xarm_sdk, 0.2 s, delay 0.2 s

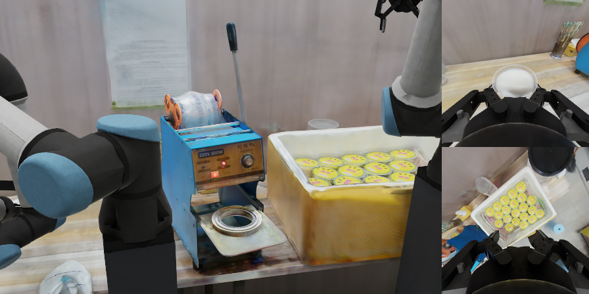R 324 -405 625, 0 -1 -100, -67 -75 1, 85. L 436 693 145, 81 -30 -50, -34 -94 0, 75. Camera -876 458 846, 89 -25 -39, -27 -96 0
right.set_servo_cartesian([324.4, -404.6, 625.0, 179.7, -0.6, -41.7])
right.set_gripper_position(850)
left.set_servo_cartesian([436.1, 693.0, 144.8, 179.6, -59.9, -19.6])
left.set_gripper_position(750)

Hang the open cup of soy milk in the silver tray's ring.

right.set_servo_cartesian([324.3, -404.6, 624.9, 179.7, -0.6, -41.7])
left.set_servo_cartesian([434.2, 693.0, 156.1, 179.7, -60.2, -19.6])
